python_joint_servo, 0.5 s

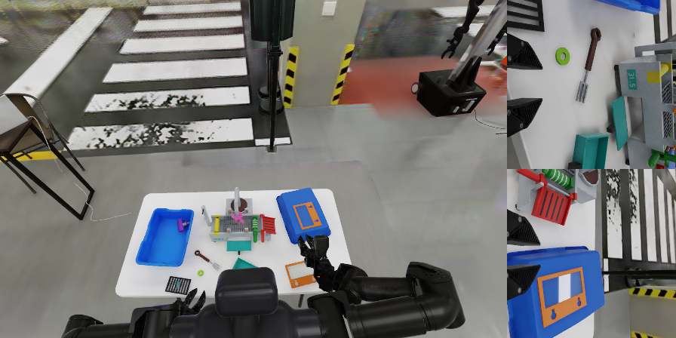R joints 9 -104 41 -148 -79 -26 -46, 377 -264 237, 83 10 -54, 8 -100 -6, 22. L joints -11 79 -97 -118 38 -35 46, 218 229 53, 80 -28 -53, -32 -95 3, 33. Camera -77 -35 1304, 64 -1 -77, -5 -100 -2
right.servo_j([0.158, -1.822, 0.711, -2.581, -1.383, -0.446, -0.804])
right.gripper.move(0.022)
left.servo_j([-0.193, 1.379, -1.695, -2.057, 0.658, -0.608, 0.795])
left.gripper.move(0.033)

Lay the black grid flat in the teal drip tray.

left.servo_j([-0.208, 1.599, -1.693, -2.153, 0.868, -0.612, 0.648])
left.gripper.move(0.031)
